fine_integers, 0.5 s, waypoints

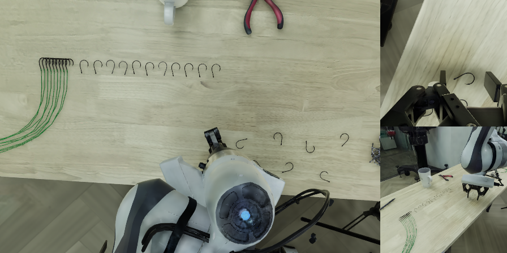R 476 -61 22, -3 2 -100, 93 38 -1, 54. Camera 645 -10 751, -15 2 -99, 1 -100 -2
47557,-6138,2172,-17330,-25783,-87,5391

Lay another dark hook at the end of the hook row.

47793,-6648,1397,-16503,-26659,-28,5408
